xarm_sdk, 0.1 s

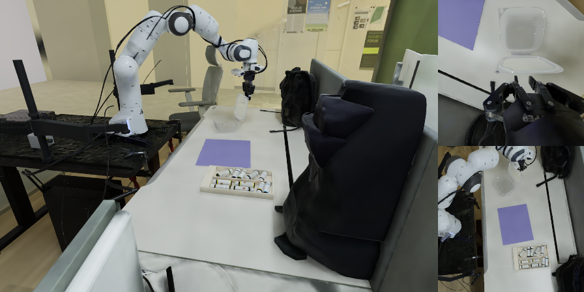R 578 400 196, -2 -1 -100, -48 88 0, 31. Camera 682 -1194 570, -16 90 -41, 98 18 0
arm.set_servo_cartesian([577.9, 400.4, 195.8, -179.8, -1.2, -151.1])
arm.set_gripper_position(319)

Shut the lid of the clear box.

arm.set_servo_cartesian([542.8, 381.9, 198.7, -180.1, -0.4, -150.9])
arm.set_gripper_position(317)
